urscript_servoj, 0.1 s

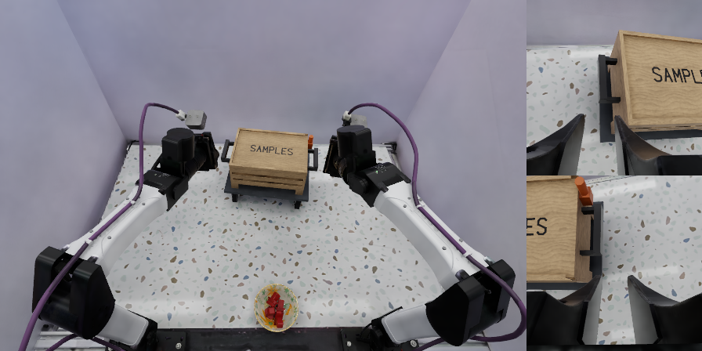R joints 22 84 80 -29 22 18, 412 -198 277, 86 -6 -51, -11 -99 -8, 27. L joints -20 87 72 -5 -5 -12, 454 152 270, 91 -23 -35, -18 -97 16, 29. Camera -110 21 871, 62 -2 -78, -2 -100 2
servoj([0.3808, 1.4631, 1.3996, -0.5088, 0.3849, 0.3218]) # right
rq_move(174) # right
servoj([-0.3484, 1.5218, 1.2577, -0.0849, -0.0942, -0.2098]) # left
rq_move(170) # left

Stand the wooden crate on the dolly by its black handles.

servoj([0.3833, 1.4750, 1.4103, -0.5193, 0.3901, 0.3275]) # right
rq_move(172) # right
servoj([-0.3464, 1.5263, 1.2596, -0.0943, -0.0936, -0.2093]) # left
rq_move(173) # left
